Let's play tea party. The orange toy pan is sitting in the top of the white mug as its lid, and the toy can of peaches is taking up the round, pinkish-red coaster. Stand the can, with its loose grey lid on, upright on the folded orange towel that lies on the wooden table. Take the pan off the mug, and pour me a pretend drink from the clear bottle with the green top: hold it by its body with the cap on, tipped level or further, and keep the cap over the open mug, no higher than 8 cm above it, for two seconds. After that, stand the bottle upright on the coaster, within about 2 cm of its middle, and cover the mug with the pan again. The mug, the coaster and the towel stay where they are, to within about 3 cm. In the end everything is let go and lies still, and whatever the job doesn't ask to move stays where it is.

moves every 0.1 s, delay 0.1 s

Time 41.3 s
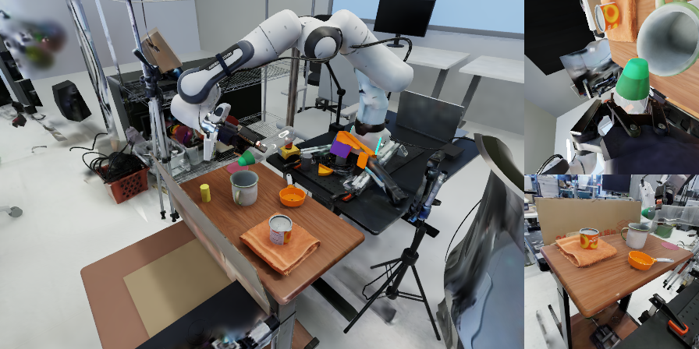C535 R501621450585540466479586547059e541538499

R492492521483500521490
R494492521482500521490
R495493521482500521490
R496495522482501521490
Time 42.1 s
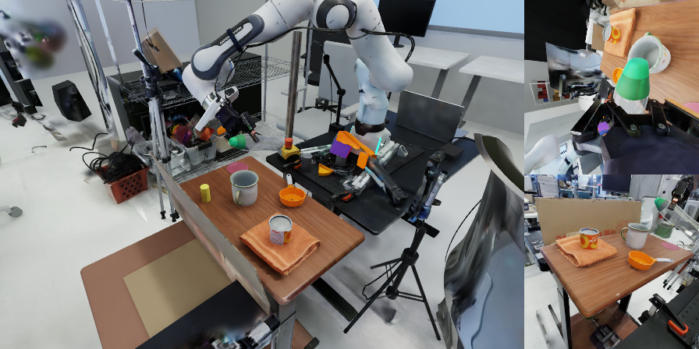C535 R491620462563561451441578521059e550520506

R494493515480502521490
R493493514480502521490
R492493515480503521490
R492493514480503521490
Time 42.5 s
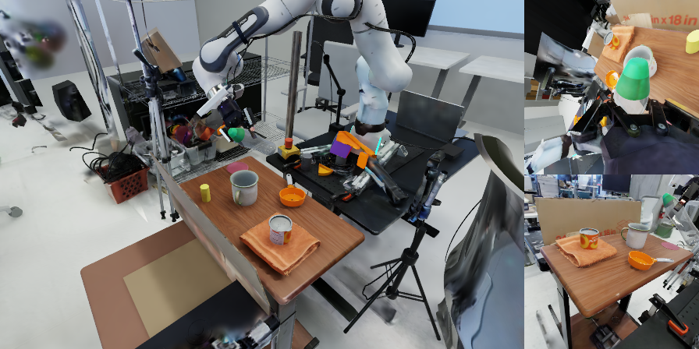C535 R487619468550564442425565508059e555513511

R491493514480502521490
R491493514481502522490
R490493514481502522490
R490493514481502522490
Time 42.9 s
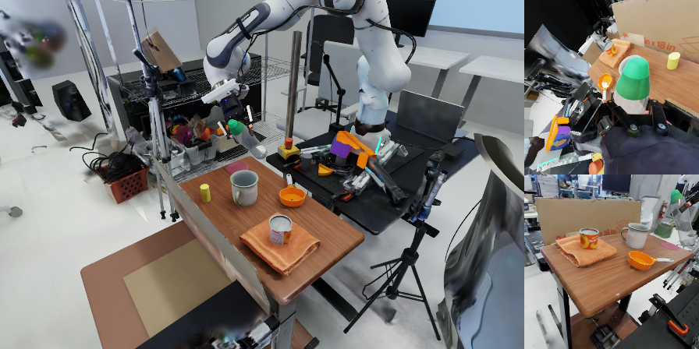C535 R483619473536562431412548497059e558510515

R489492514481502522490
R488493515481503522490
R487493515481503522490
R488495514482503521490
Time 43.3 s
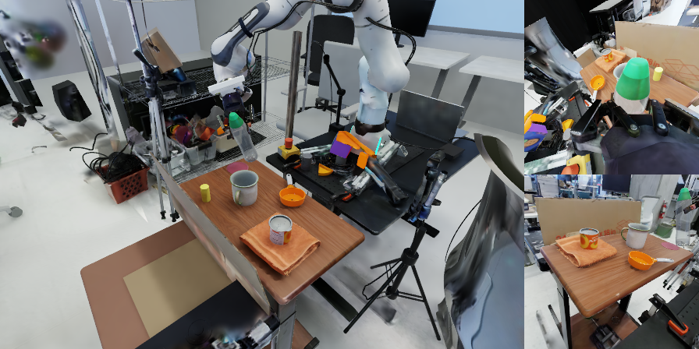C535 R479618478523556420404526491059e560508519

R489497512483502519490
R490498508486502515490
R493502503489502510490
R495505499492501506490
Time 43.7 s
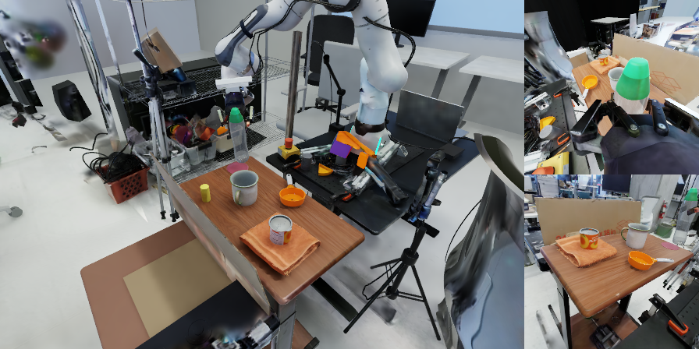C535 R476617483512549413401506489059e559508523

R496508497493501503490
R496509496494501502490
R495509497494502502490
R495508499495502501490
